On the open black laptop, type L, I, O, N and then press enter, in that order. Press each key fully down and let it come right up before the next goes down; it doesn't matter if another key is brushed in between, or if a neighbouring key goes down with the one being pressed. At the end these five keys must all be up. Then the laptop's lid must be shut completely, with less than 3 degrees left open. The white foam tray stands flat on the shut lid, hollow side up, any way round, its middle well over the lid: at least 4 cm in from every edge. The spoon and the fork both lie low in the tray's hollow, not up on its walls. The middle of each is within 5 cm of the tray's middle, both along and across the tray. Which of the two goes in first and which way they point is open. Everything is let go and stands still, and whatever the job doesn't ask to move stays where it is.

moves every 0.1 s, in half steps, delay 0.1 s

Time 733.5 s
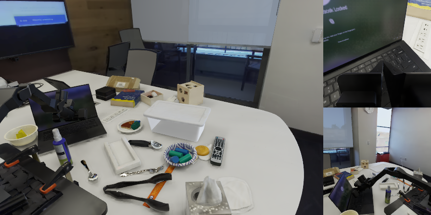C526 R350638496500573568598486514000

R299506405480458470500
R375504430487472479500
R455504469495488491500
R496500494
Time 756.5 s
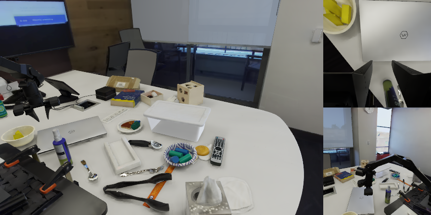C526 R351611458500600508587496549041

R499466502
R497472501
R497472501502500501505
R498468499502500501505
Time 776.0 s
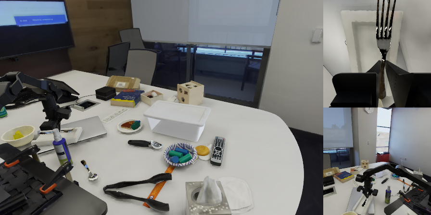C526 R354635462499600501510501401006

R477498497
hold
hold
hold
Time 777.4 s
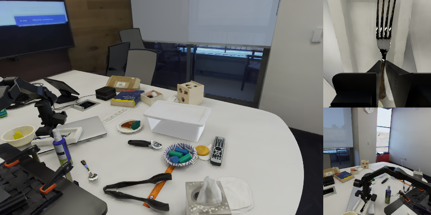C526 R352643462499600501510501400006

R500514500
R500508500500498500514
R502502501500498500513
R502500501500498500513
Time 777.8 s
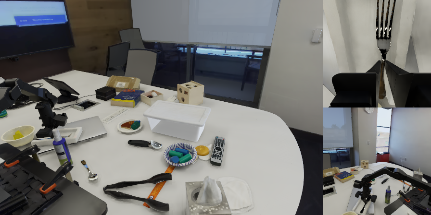C526 R352644462499600501510501401021

hold
hold
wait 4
R500488500
R500476500
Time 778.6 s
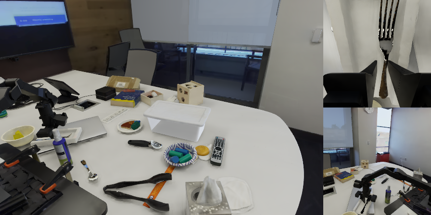C526 R353643462499600501511501401020

R500480500
R500478500
R498474499
R498474499
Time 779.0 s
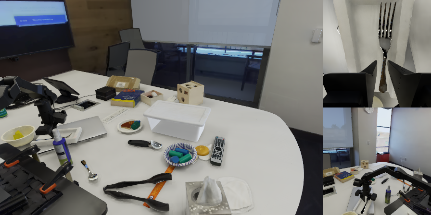C526 R353638462499600501511501401020

R498474499500500500505
R501472498500500500505
R500472500500500500505
R500486500
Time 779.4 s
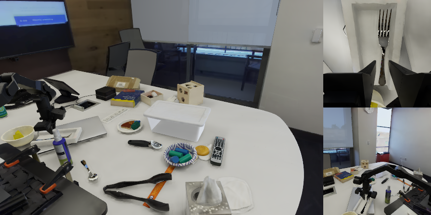C526 R353634462499600501511501401024

R500496500
hold
hold
hold
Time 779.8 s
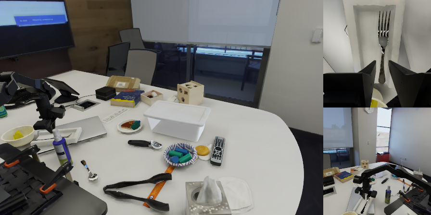C526 R353633462499600501511501401024

hold
R513498499500504500500
R524500499500506500500
R531500498500508500500
R531500498500508500500
R527500498500508500500
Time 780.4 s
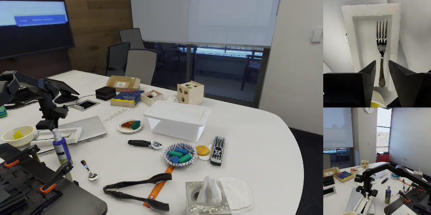C526 R358633462499600501506501400024

R529500499500508500500
R529500497500508500500
R529500497500508500500
R529500497500508500500
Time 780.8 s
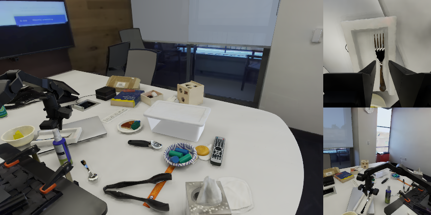C526 R364633461499600501500501400024

R529500497500508500500
R529498499500508500500
R531500498500508500500
R529500499500506500500
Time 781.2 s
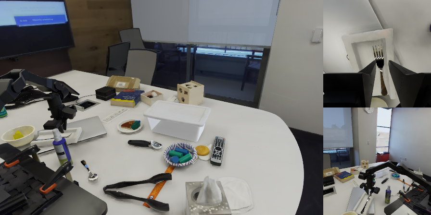C526 R370633461500600501495501400024

R529500497500506500500
R529498499500508500500
R529502497500508500500
R529500497500508500500
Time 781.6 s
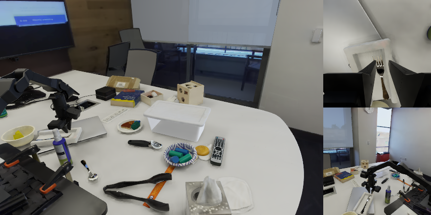C526 R375633461500600501491501400024

R530500495500508500500
R529500497500508500500
R529500497500508500500
R528500496500508500500
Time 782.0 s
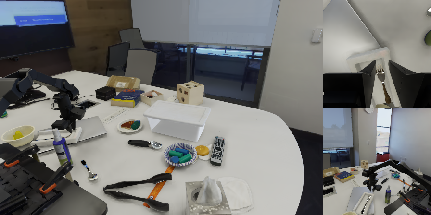C526 R381633460500600502485502401024

R528502494499508502500
R528500496500506500500
R530500495500508500500
R530500495500508500500
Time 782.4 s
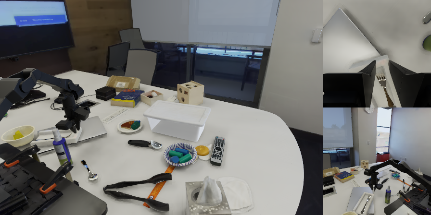C526 R387633459500600501480501402024

R529502492500508500500
R528502494500508500500
R528502494500508500500
R528502494500508500500
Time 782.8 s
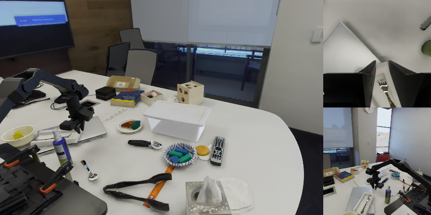C526 R392633458500600502475502403024

R528504490497508501500
R528504490498508499500
R529502492500508500500
R529504488500508500500
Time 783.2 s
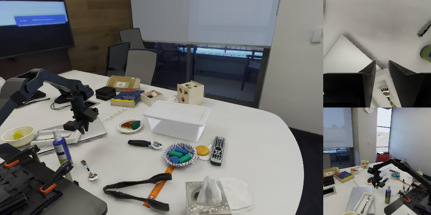C526 R398633457500600501470501405024

R528502490500508500500
R528504490500508500500
R527502492500508500500
R526504489500508500500
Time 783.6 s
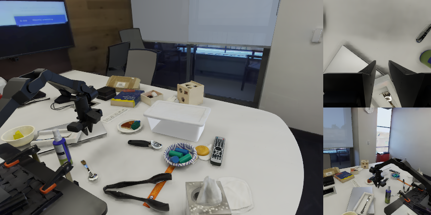C526 R404634455500600501464501407024

R527504487500508500500
R524506484500508500500
R524506484500508500500
R524506484500508500500
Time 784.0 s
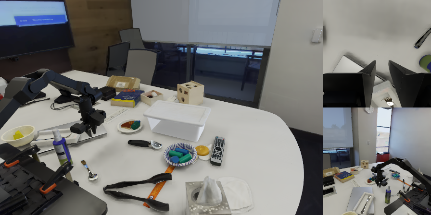C526 R409635452500600501459501409024

R524506484500508500500
R525504482500508500500
R525504482500508500500
R521504485500506500500
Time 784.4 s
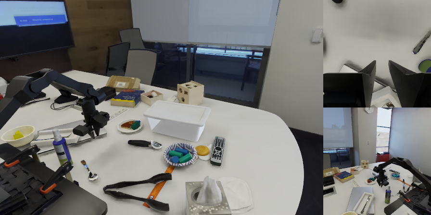C526 R414636448500600502454502411024

R516506481500508500500
R514506476500510500500
R513508473499510502500
R511508474499508502500
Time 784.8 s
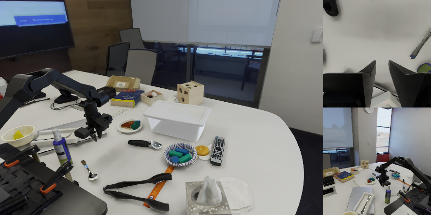C526 R417637444500600501449501414024

R512506475500510500500
R511508472500510500500
R513506473500510500500
R511506474500508500500
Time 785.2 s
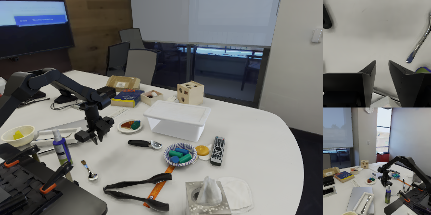C526 R419638438500600502444501417024

R506506474500508500500
R501506472500508500500
R497506471500508500500
R499506471500508500500
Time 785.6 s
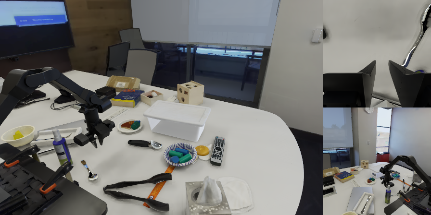C526 R419639434500600502440501420024

R499508471500510500500
R499508471499510502500
R498506469499508502500
R499504471500508500500
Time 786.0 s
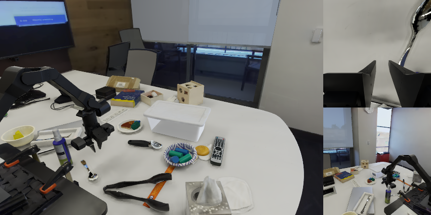C526 R419640427500600501434501425024

R496506472500508500500
R493506474500508500500
R492506471500508500500
R492506471500508500500
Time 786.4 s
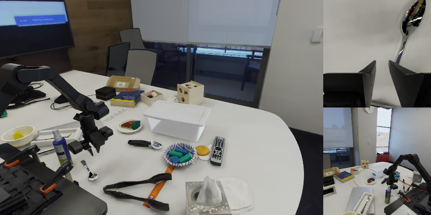C526 R418641422500600501431501428024

R493506474500508500500
R495506476
R495504481500504500500
R495504481500506500500
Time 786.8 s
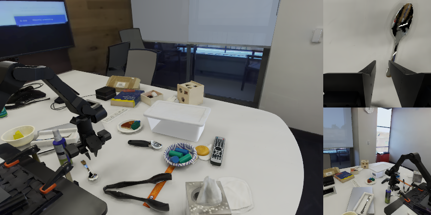C526 R417641418500600502428501430024

R496504483
R495502485500504500500
R497502490
R497502490500504500500
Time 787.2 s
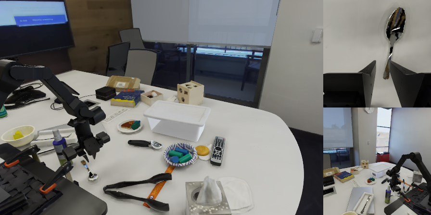C526 R416642415500600502426501433024

R497502490
R497502490
R497502490500502500500
R497502490500504500500
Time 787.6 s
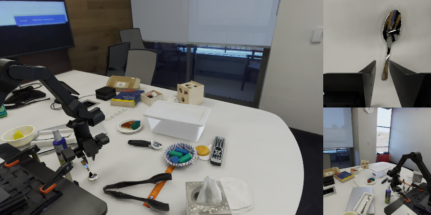C526 R415642413500600502425502434024

R497502490
R497502490
R497502490500502500500
R497502490
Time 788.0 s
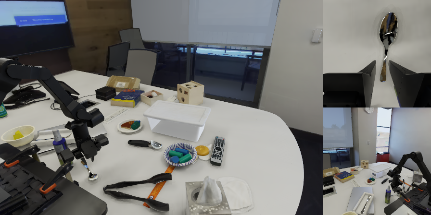C526 R415642411500600502424502435024

R497502490497504501500
R497502492
R497502492500504500500
R497502490
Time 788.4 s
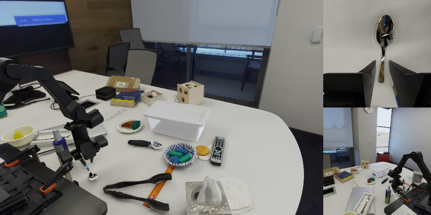C526 R414643410500600501423501437024

R499502493
hold
hold
hold
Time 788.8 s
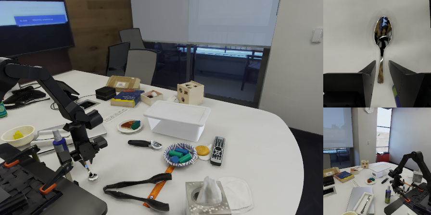C526 R414643409500600502422501437024

hold
R501510498
R501520498
R498528499
R497528501
R499524502500502500500
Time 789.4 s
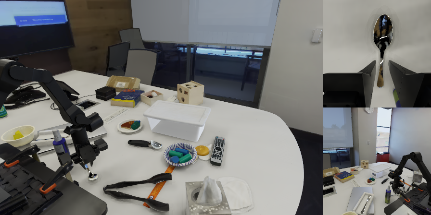C526 R414647409500600502422501437024

R500522500
R500518500
R499516502
R500514500
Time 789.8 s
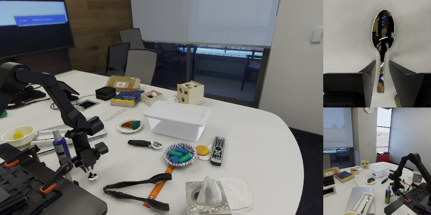C526 R414651409500600501422501438024

R502514501
R501508503500500500476
R500502500500500500476
R499502502500500500488
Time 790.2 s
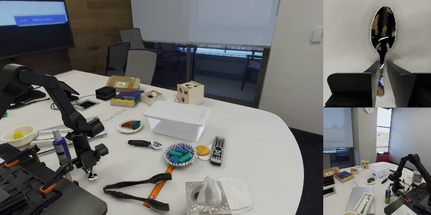C526 R414652409500600502422501438007

R500502500500500500494
R500500500500500500494
R500500500500500500494
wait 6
R499488497
R500476500
R500476500
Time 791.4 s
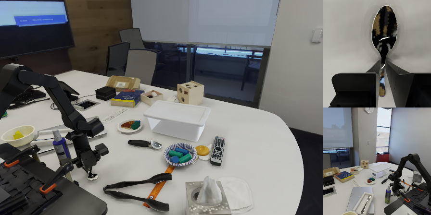C526 R414651409500600502422501438007

R507478509
R511480515
R515478521
R515478521
